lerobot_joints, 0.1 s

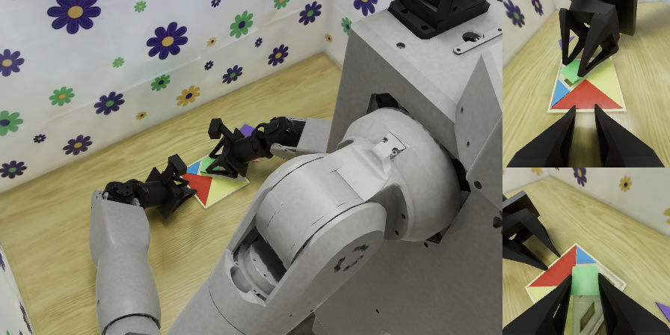R joints -2 -14 39 99 -8 -40 12, 484 112 34, 49 61 -62, 75 -66 -6, 41. L joints -2 40 -19 -91 4 -3 63, 460 192 17, 11 -82 -56, -99 -7 -8, 30. Camera -206 431 1068, 50 -31 -81, -53 -85 0
{"right_j1.pos": -1.8, "right_j2.pos": -13.9, "right_j3.pos": 38.7, "right_j4.pos": 98.8, "right_j5.pos": -8.1, "right_j6.pos": -39.7, "right_j7.pos": 11.6, "right_grip.pos": 46, "left_j1.pos": -2.0, "left_j2.pos": 40.1, "left_j3.pos": -19.1, "left_j4.pos": -91.1, "left_j5.pos": 3.8, "left_j6.pos": -3.5, "left_j7.pos": 63.3, "left_grip.pos": 33}

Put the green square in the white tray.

{"right_j1.pos": -3.3, "right_j2.pos": -14.1, "right_j3.pos": 39.8, "right_j4.pos": 97.6, "right_j5.pos": -8.5, "right_j6.pos": -38.9, "right_j7.pos": 11.4, "right_grip.pos": 39, "left_j1.pos": -2.1, "left_j2.pos": 40.1, "left_j3.pos": -19.1, "left_j4.pos": -91.1, "left_j5.pos": 3.8, "left_j6.pos": -3.0, "left_j7.pos": 63.3, "left_grip.pos": 34}
